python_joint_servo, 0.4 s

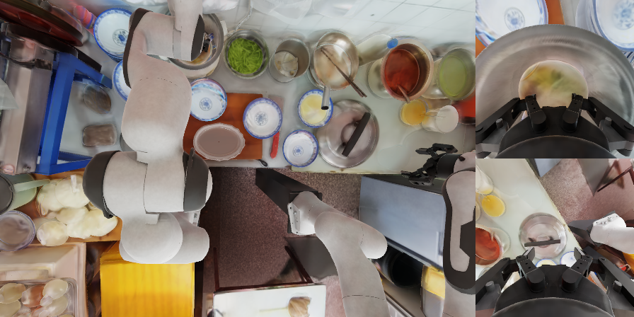R joints -22 -44 -14 -148 -10 104 51, 255 -508 350, -1 0 -100, -82 57 1, 85. L joints -4 32 -1 -99 2 131 144, 665 250 120, 0 1 -100, 25 97 1, 63. Camera 318 185 969, -9 -14 -99, 2 -99 14
right.servo_j([-0.377, -0.765, -0.238, -2.582, -0.171, 1.822, 0.890])
right.gripper.move(0.085)
left.servo_j([-0.068, 0.555, -0.018, -1.736, 0.027, 2.291, 2.509])
left.gripper.move(0.063)

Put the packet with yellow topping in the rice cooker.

left.servo_j([-0.051, 0.560, -0.038, -1.717, 0.016, 2.315, 2.524])
left.gripper.move(0.023)
